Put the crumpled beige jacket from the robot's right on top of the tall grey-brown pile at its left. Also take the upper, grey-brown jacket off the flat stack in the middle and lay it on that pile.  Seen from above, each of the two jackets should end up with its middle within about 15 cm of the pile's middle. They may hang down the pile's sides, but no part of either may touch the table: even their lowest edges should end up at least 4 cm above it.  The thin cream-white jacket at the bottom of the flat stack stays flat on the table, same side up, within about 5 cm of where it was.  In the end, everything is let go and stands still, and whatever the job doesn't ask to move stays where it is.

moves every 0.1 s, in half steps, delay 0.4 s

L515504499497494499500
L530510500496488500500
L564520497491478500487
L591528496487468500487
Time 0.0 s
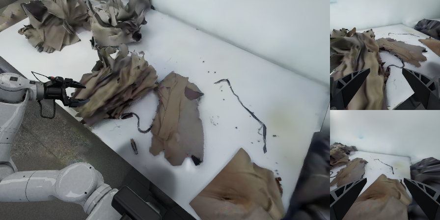C562 R594665225524528593597499475089e514677134 L408667363572561533544498410090e360646265

L619534488486464499481
L633536490484458500487e501520522
L647546494481454499480e502468546
L656574494472442503485e510428586
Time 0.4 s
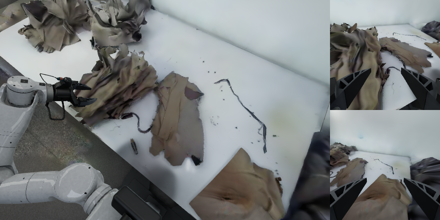C562 R594665225524528593597499475089e514677134 L417671364566563540557492418081e360648263

L662612497465438503486e521432632
L665652495456434503492e542454680
L651692498452438503500e560482700
L636720500449444502500e578512704
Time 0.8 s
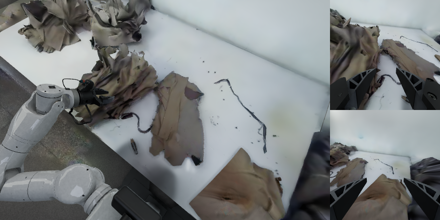C562 R594665225524528593597499475089e514677134 L437674366558563551574486434056e360652267

L613724503455458501500e588538680
L589684509470482500500
L556622536487486498500
L547604532490486499500
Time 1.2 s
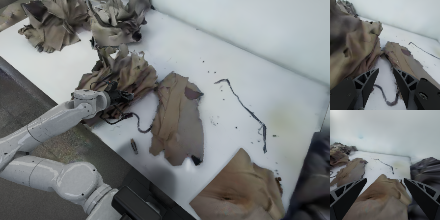C562 R594665225524528593597499475089e514677134 L459688374543566561589477462046e365647287

L534574520493490499500
L522550511495494498500
L509522509
L503508501
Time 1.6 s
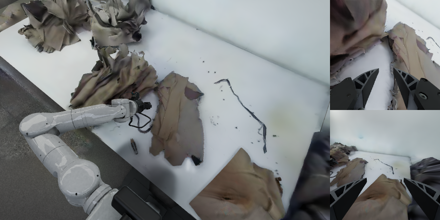C562 R594665225524528593597499475089e514677134 L475721379534576555594470484046e380654313

hold
hold
L503504505
L505508509
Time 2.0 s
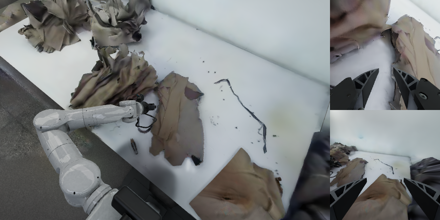C562 R594665225524528593597499475089e514677134 L479730381532578554594469489046e386658318

L507514510
L510520510
L513528507
L513534502
L511534499
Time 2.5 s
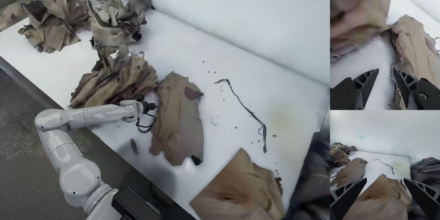C562 R594665225524528593597499475089e514677134 L479731382532578554594469489046e387659319

L508530498
L506520499500502500484
L503516496499502503484
L498514496499500503477
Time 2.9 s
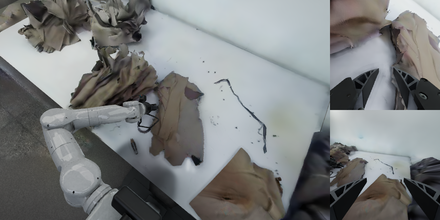C562 R594665225524528593597499475089e514677134 L482736384532578554594469489046e389661321

L498516496498500501484
L496516497498500501477
L495516496497500504483
L491516496497498504490
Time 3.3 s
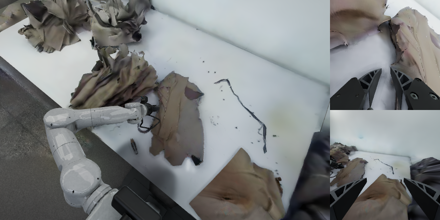C562 R594665225524528593597499475089e514677134 L483739384533577555594468488028e391662321

L491514496497498504491
L491514496497500504491
L493514495
L493514495
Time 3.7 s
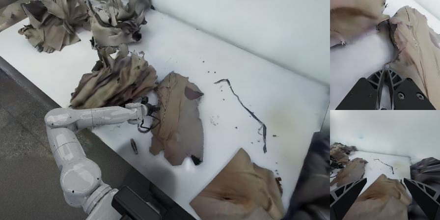C562 R594665225524528593597499475089e514677134 L484739384533577555594468488011e392662322

L491512496
L491512496
L493512495
L493512495
L491512496
L497498495499498503491
L503484494502498504491
L519448492508500502491
L534414495514500501491
L549380499519500501491
L555362497521498500491
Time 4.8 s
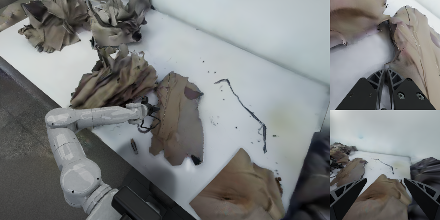C562 R594665225524528593597499475089e514677134 L484739384532577555595469489011e392662322

L558352498521500500491
L555352497518500499491
L550350496513500500491
L550348496512502501491
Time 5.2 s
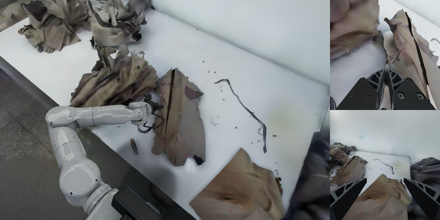C562 R594665225524528593597499475089e514677134 L489722382528574562596474488010e395660324

L544346501511500499491
L534348504511498499492
L523342508510498497492e536422508
L515342510505500497492e522392495
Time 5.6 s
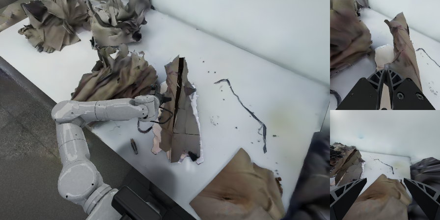C562 R594665225524528593597499475089e514677134 L498695381525568569597479486010e403656329

L497334520507498496492
L490330524508496494492
L476342531505494493492
L466346539505494493492
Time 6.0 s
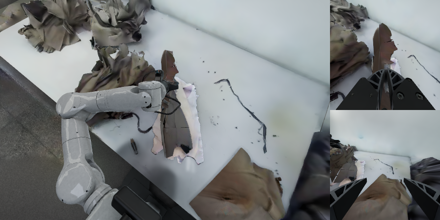C562 R594665225524528593597499475089e514677134 L504668381524567571597480486010e412645332

L448368560505494497492
L435386574504494500492
L419426591504490500492e491466480
L413450599505490502492e488474482
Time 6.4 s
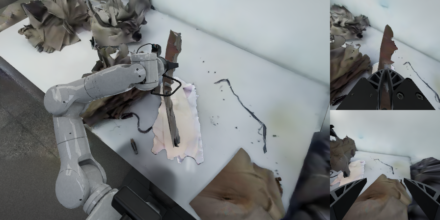C562 R594665225524528593597499475089e514677134 L501638386524565572597479488010e414627328

L397470601505490504492
L393478596505490504492
L384492588504492503492
L376496578502494499492
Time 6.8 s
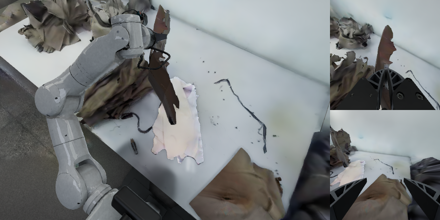C562 R594665225524528593597499475089e514677134 L488620402520563575598480490010e413619325

L367502565e459508488
L363504553502496499492e453508484
L356506541
L360514535
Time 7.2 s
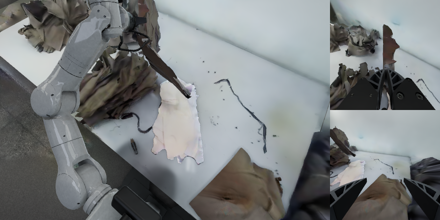C562 R594665225524528593597499475089e514677134 L466617421515561577599484494010e410619323

L365524527502496495492
L359526521503494496492
L367536515502496495492
L370542511503496496492
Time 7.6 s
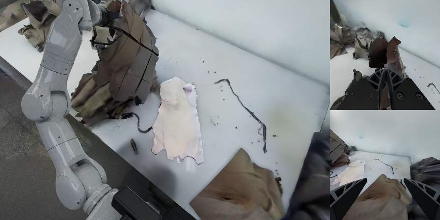C562 R594665225524528593597499475089e514677134 L440619432515561578599485494010e401622321

L388560508502498495492
L403574505499498494492
L427586503497498490492
L443592503497498486492
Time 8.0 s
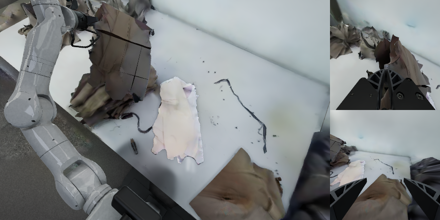C562 R594665225524528593597499475089e514677134 L414627436516560578598482494010e391622315

L460596501499500485492
L469600501498500488492
L479590500498500488492e479550491
L481578499499500489492
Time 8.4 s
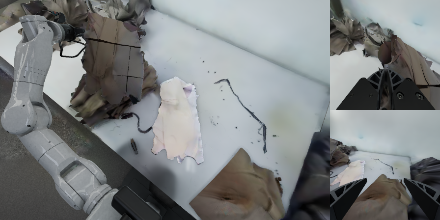C562 R594665225524528593597499475089e514677134 L397643437518560578597477495010e383632312

L487548500501500493492
L491532500
L496516500
L500506500
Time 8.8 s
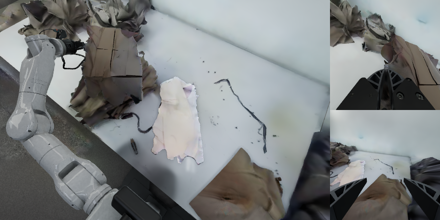C562 R594665225524528593597499475089e514677134 L390662438523559577595469496010e378643310

hold
hold
hold
L500500500499500498519
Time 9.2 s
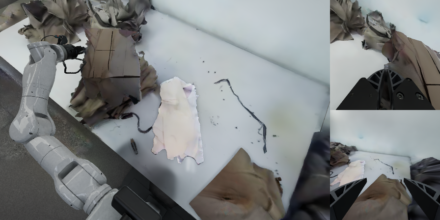C562 R594665225524528593597499475089e514677134 L389668438524559577594467496010e377648310

L500500500499500498519
L498502501500500500513
hold
hold
hold
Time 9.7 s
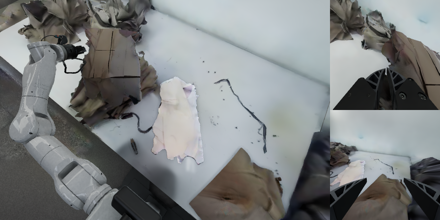C562 R594665225524528593597499475089e514677134 L389668438524559577594467496019e377648310

hold
hold
hold
hold
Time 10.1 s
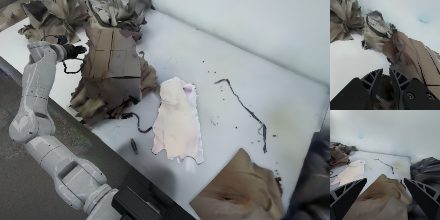C562 R594665225524528593597499475089e514677134 L389668438524559577594467496026e377648310

hold
L494486492
L490474485
L491452484500502500500
L490450481502500499500
L477430469
L502410433
L524384401504500500500e451406397
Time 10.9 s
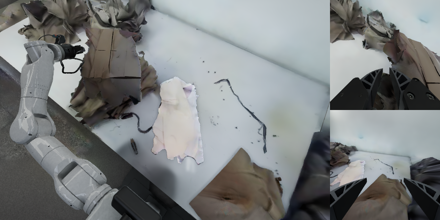C562 R594665225524528593597499475089e514677134 L388666436524560576594467496026e377648309

L553404374e452394373
L567436371498498505500e466402373
L589476391495502507500
L606490414497506506500
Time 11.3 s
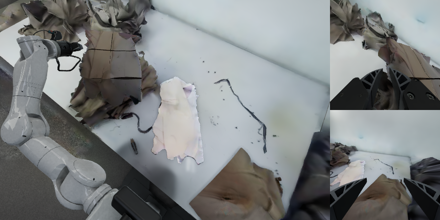C562 R594665225524528593597499475089e514677134 L391656430526560576594467494026e375641304

L616504424497510506500
L621508430497510506500e517448468
L623516434497510506500e524448481
L618524437496510509500
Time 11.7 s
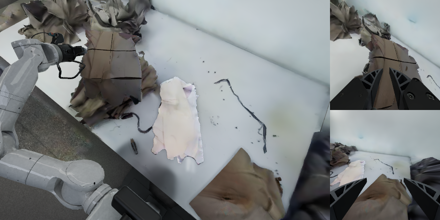C562 R594665225524528593597499475089e514677134 L407645407525562575595468495026e369624285

L624524435495512507500
L625522437497512506500
L624528435497512506500
L623534434494512506500
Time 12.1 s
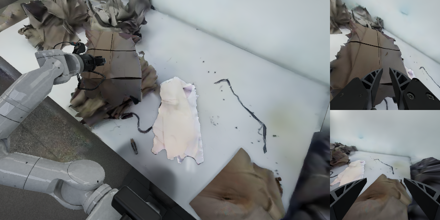C562 R594665225524528593597499475089e514677134 L432647394528564572595470490026e372616280

L620540431494512506500
L615546431495514507500e536492558
L612554426495516507500e536502567
L615560422495518503500
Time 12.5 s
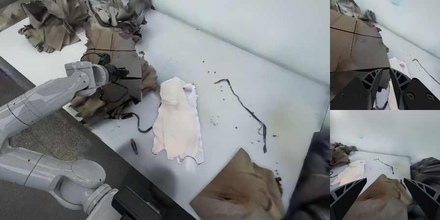C562 R594665225524528593597499475089e514677134 L458652381532566568595472483026e377611285

L607566420496518505500
L601570421494518506500e560500570
L600574419494518506500e571506573
L602574420493518504500
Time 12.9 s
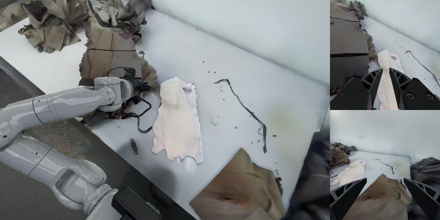C562 R594665225524528593597499475089e514677134 L482660367536569563593473476026e386608295

L601574418494520506500
L601572418494520506500
L601572418494518506500e617512553
L601572418496518505500e623522547
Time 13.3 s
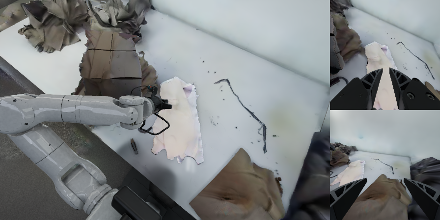C562 R594665225524528593597499475089e514677134 L504671352542571557590473466026e399606307

L600574417496518505500
L600572417494518506500
L598572416496518505500e621554526
L596572417496518505500e613574525
